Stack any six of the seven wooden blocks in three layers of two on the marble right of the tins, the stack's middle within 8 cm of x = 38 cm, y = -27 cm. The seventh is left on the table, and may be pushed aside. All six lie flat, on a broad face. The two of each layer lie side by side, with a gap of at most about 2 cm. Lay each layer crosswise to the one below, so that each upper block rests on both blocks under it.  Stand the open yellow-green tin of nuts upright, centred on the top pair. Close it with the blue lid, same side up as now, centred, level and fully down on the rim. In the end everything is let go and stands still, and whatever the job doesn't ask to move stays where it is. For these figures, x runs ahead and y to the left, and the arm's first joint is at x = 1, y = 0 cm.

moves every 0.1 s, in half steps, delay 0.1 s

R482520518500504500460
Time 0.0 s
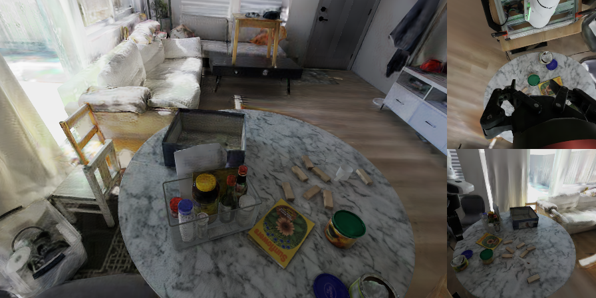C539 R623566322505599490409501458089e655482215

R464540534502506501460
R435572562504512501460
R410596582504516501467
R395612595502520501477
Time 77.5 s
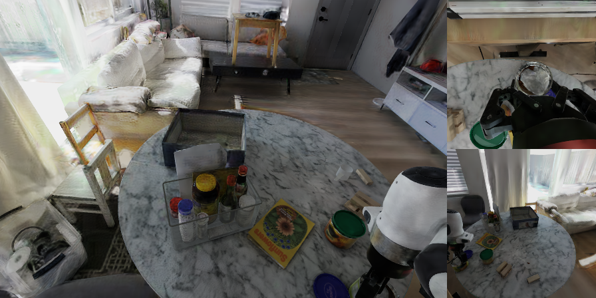C539 R598639293513598483420500440089e627478252

R507490489
R504490493
R502490493
R502490493
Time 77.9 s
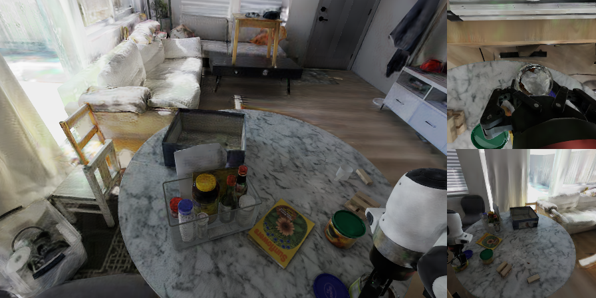C539 R599639293513598484420500440089e627478251

R502490493
R503492497
R504496499
hold
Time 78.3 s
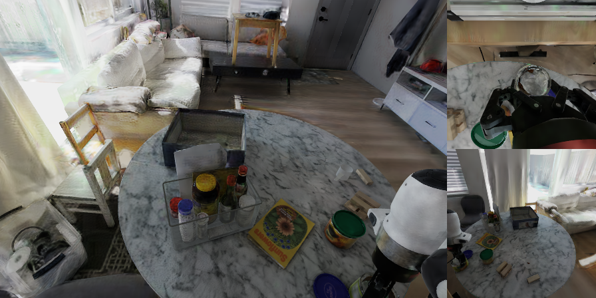C539 R599638292512598485421500439089e627477248

hold
hold
hold
hold
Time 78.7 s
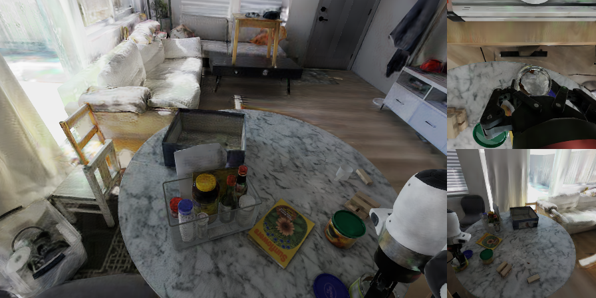C539 R599637292512598486421501439089e627477246

R496502499
R496502499
R496502499
R496502499
R496502499
R496502499
R496502501
hold
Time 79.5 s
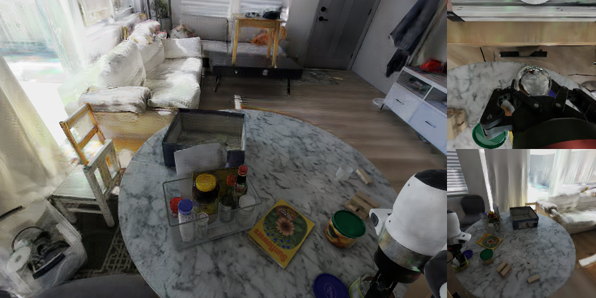C539 R599638292512598485421500439089e627477247

hold
hold
hold
hold
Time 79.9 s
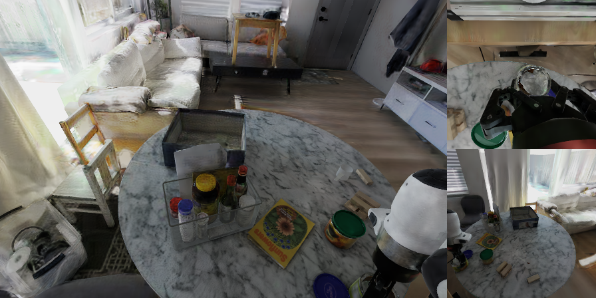C539 R599638292512598485421500439089e627477248

hold
R502500499498500499460
R502500499498500499460
R502500499498500499460
R502500499499500498460
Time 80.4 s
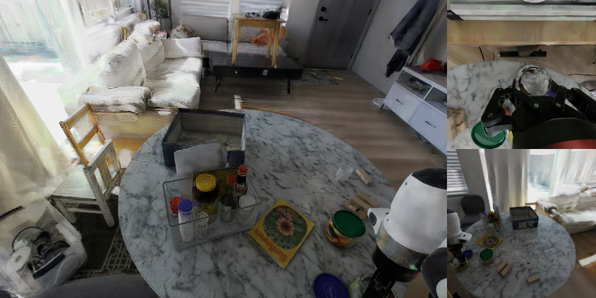C539 R598638292512598485421500439084e627477248

R504500499499500498460
R504500499499500498460
hold
hold
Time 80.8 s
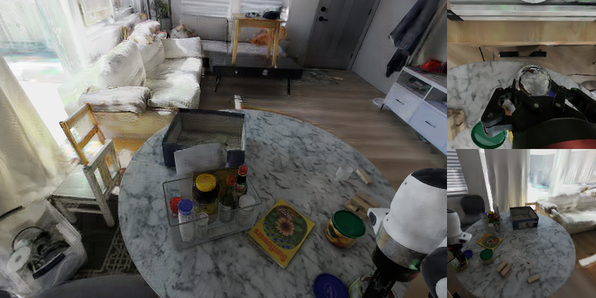C539 R598638292512598484421500439084e627477248

hold
hold
R502468501
R502434501
R509396522502506501490
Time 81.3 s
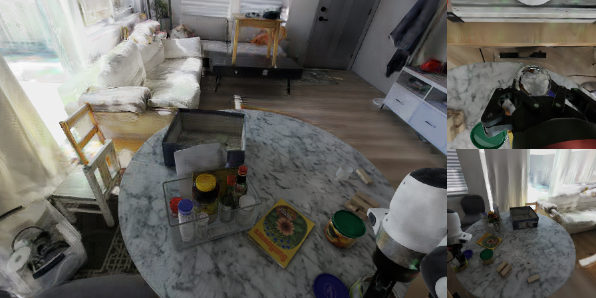C539 R599637291513598483421500439084e628477246

R512368546506508505490
R521384569508508506490
R526412580509506508490
R530444585506506506490
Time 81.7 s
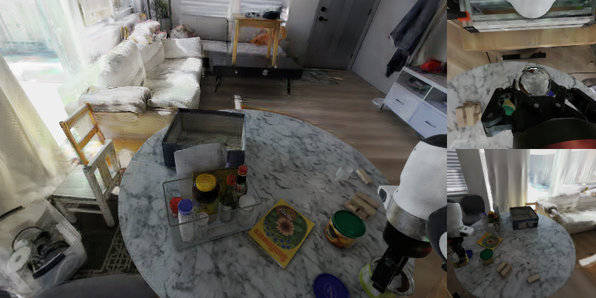C539 R602623298513597482418501443084e632477234

R528472565
R527484569501502502490
R527490575499502502490
R529492587499504502490
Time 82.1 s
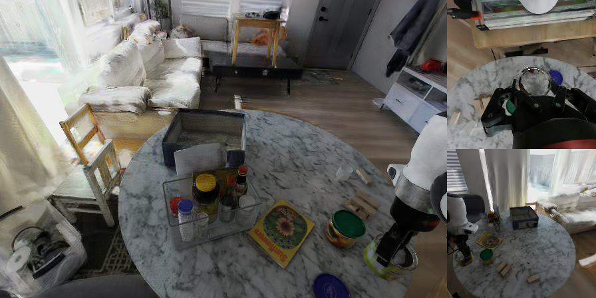C539 R607618308512598484415501447084e633477234

R522496573
R521496577499502502490
R522496579499502502490
R526494590499502502490
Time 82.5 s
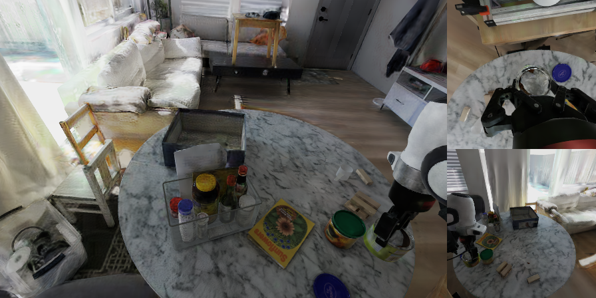C539 R611617318511598484413501450084e632476242

R520494573
R521496577499502502490
R523496581499502502490
R526494590499504502490
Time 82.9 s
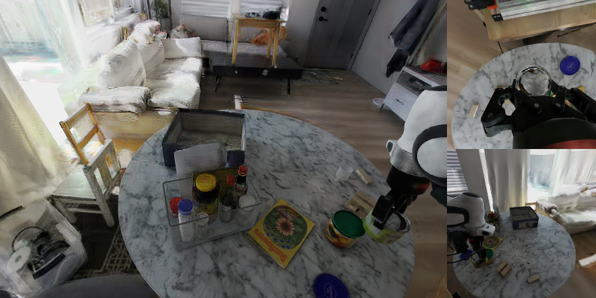C539 R616616329511598483412501453084e633477250

R518496574
R520498578499502504490
R521500582499502502490
R524498591499502502490
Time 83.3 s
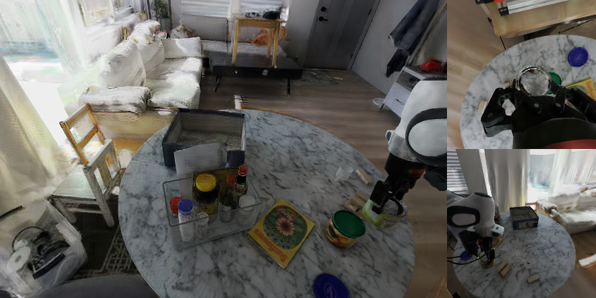C539 R620615340510598482410501456084e634478258

R518498574
R517510576501502502490
R516518573
R513522571501500502490
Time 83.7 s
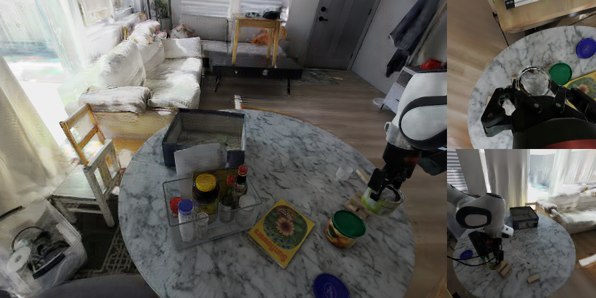C539 R625616350509598482409501459084e636481267

R512522565501502504490
R506518555
R500520540
R494522527
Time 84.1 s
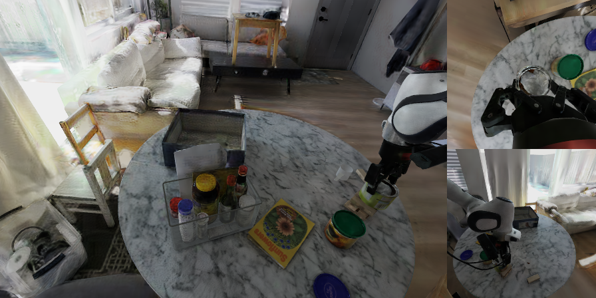C539 R628619357508598481408501462084e637484274

R491522519
R491522517
R491520517502498501490
R491520519
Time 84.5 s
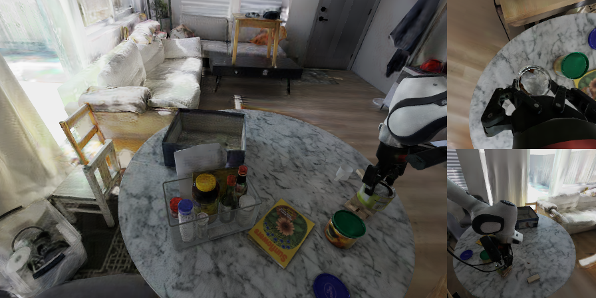C539 R629622358508598480408500462084e637485278

R489520520
R489518520507498502490
R487512519507498502490
R488506516507498502490
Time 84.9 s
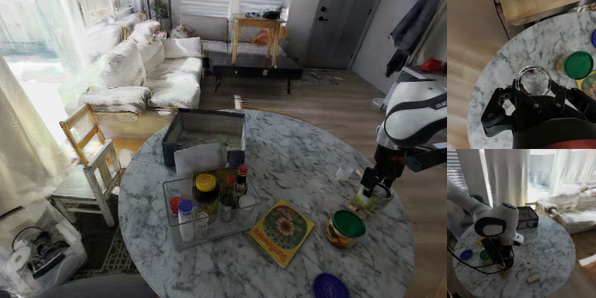C539 R629625359508597479408500462084e638487280

R488500514507500502490
R488498514507500502490
R488498514507500502490
R488498510
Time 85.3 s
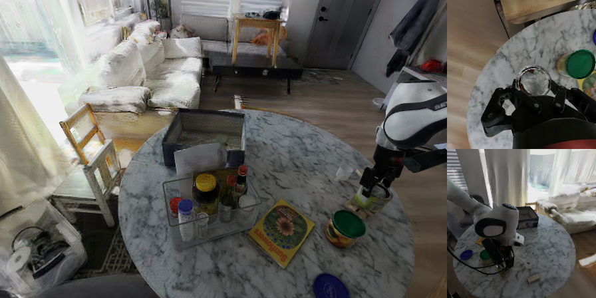C539 R629626360508598480408500462084e638487281

R489500505
R490500501
R491500499
R495500497
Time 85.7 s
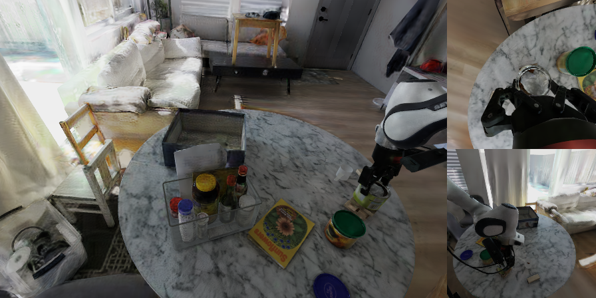C539 R628625361508598482408500461084e637487281

R497500497
hold
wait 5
R499504498
R499506498
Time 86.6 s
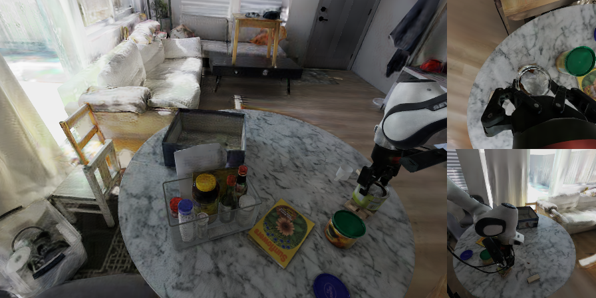C539 R628626361508598482408500462084e637487281

R500506500500500500514
R500506500500500500505
R501504502500500500505
R501504502
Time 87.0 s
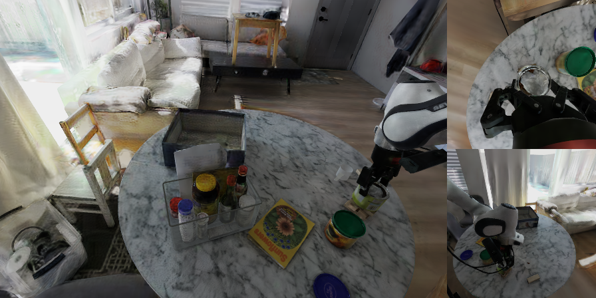C539 R628626361508598482408500462088e637487281

R501504502
R501504502
R501504502
R501504502
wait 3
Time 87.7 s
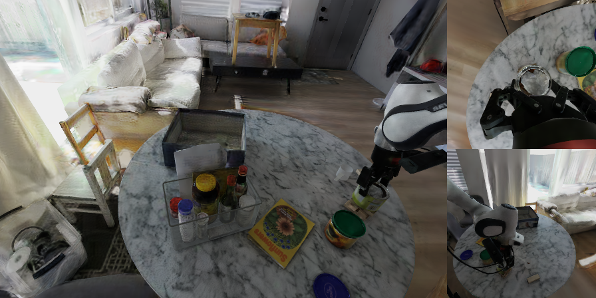C539 R628626361507598482408500462089e637487281

R497492509
R493484517
R490466522
R490452522
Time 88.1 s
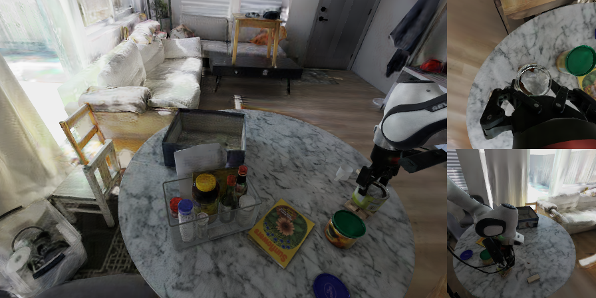C539 R627626362507598483408500461089e637487281

R473434487500494500500
R455418455501488502500
R423438406503482503500
R403462368506476505500
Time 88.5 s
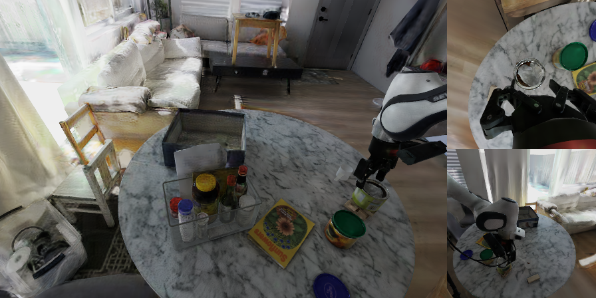C539 R623620363507599485408500460089e636485278

R393494342507472504500
R395516335509472503500
R400526336512474505500
R403530341512476505500
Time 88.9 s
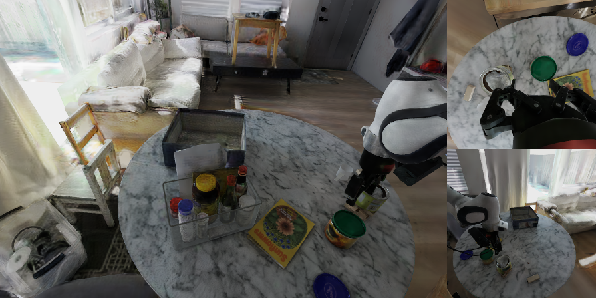C539 R605620344506599488414499448089e632480265

R405530347512476505500
R404528351512476505500
R403528354512476505500
R404530358512478505500
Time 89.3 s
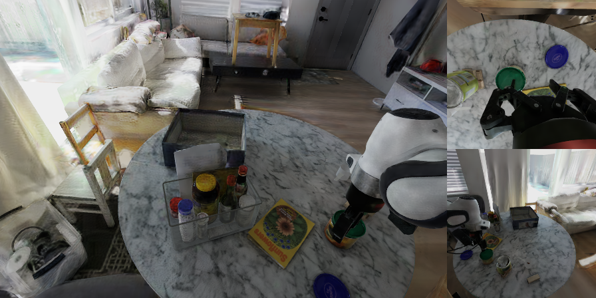C539 R587627322503600492422498438089e628479257

R419550378512478505500
R434570399510480505500
R464578438507484504500
R484582467503488503500
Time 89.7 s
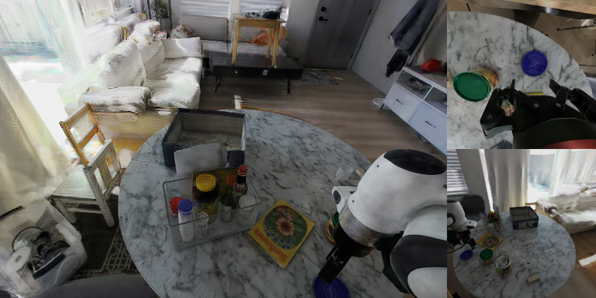C539 R574634304501600499429500430089e624479255

R494568487501492502500
R499554498
R496534501
R492516502
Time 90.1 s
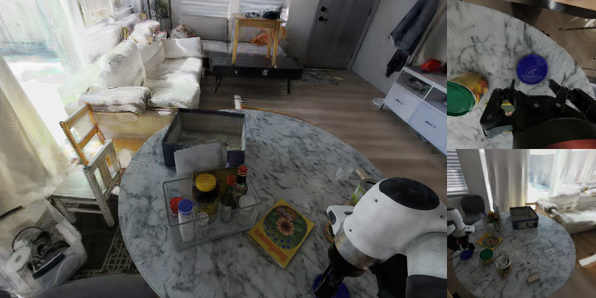C539 R574644301500600500431500427089e621482265

R491504505
R493498504
R495498506
R497498505
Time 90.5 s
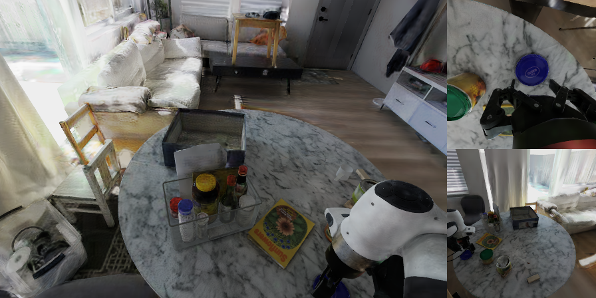C539 R573645301500600499431499427089e619483268

R497498503
hold
hold
hold
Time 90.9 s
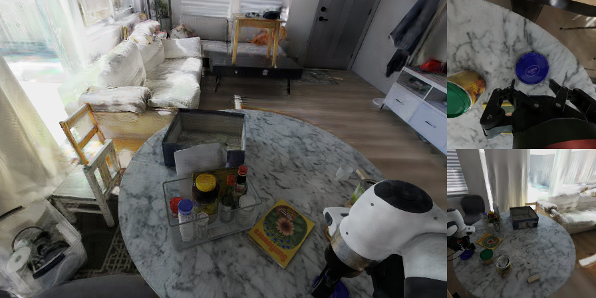C539 R572645301500600500432500427089e619483268

hold
hold
R502508499
R500516500
R502524499
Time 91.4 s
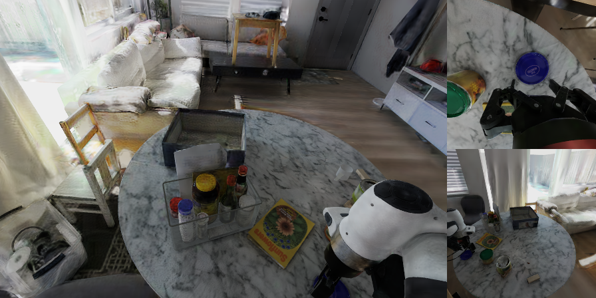C539 R572645301500600500432500426089e619484268

R501528498
R499522498
R496514499
R494506500
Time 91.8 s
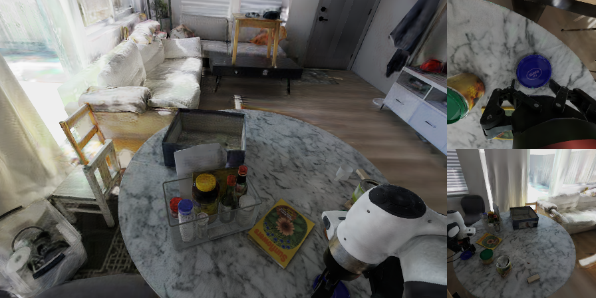C539 R574648301502600500432501426089e617485271

R494502500
R494500500
R494500500
R504500493
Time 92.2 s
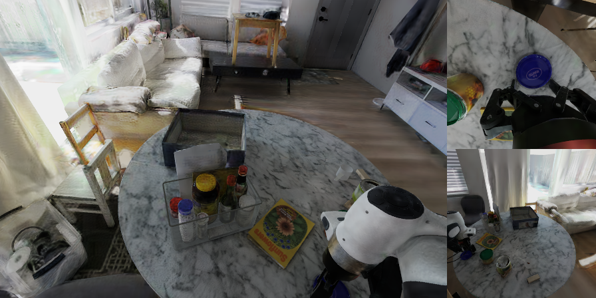C539 R573649301501600500432501426089e617486272

R514500485
R516500483
R519500480
R519498482
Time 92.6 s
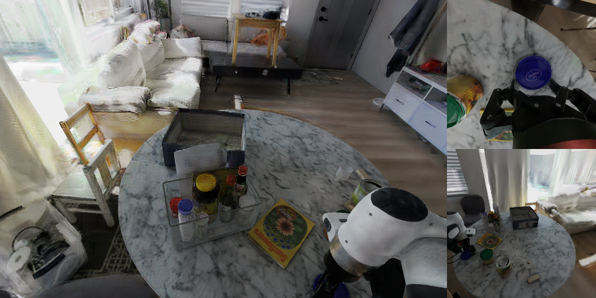C539 R574649300500600500432500427089e617486272

R521496481
R518494484
R518492484
R520492483
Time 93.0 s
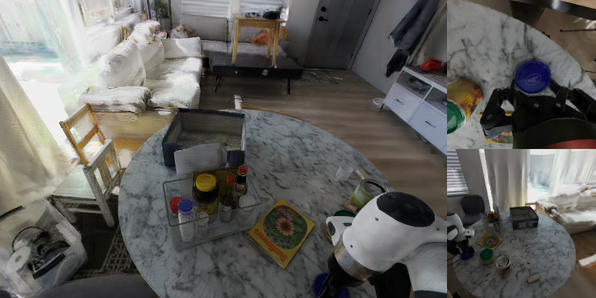C539 R575650298500600500432500427089e617486272

R520492483
R518492484
R517492487
R515492487
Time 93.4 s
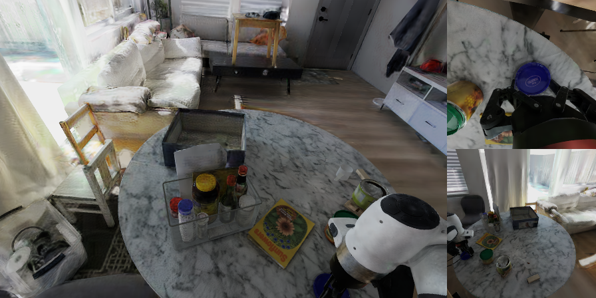C539 R576650298500600500432500426089e617486271

R514492490
R514492490
R512492492
R507492496
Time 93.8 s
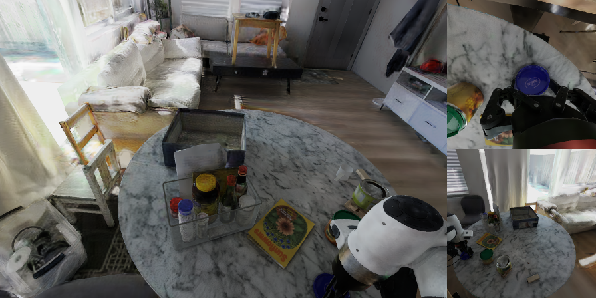C539 R577650296500600499432500427089e617485271

R502492501
R499492504
R497496505
hold
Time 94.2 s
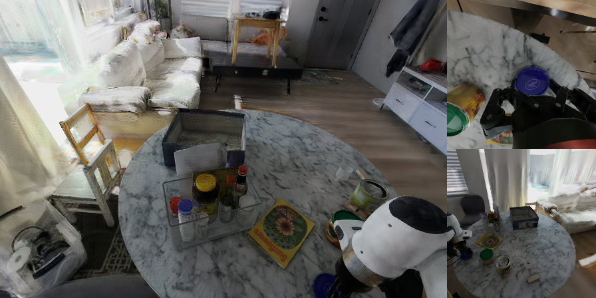C539 R578649296500600500432500427089e618484269

hold
hold
hold
R500502500498500501460
R500502500498500501460
